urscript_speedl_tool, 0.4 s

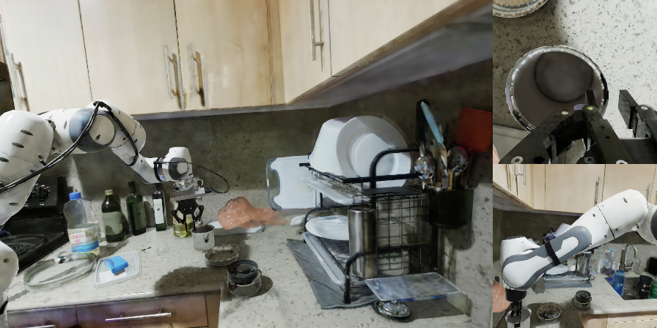R -266 375 1061, 4 100 -1, -97 4 -24, 29. Camera 467, -1 11 99, 100 7 0

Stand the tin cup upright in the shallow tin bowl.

speedl(in_tool([0.001, 0.001, 0.027, 0.00, 0.00, 0.00]), a=5)
rq_move(168)
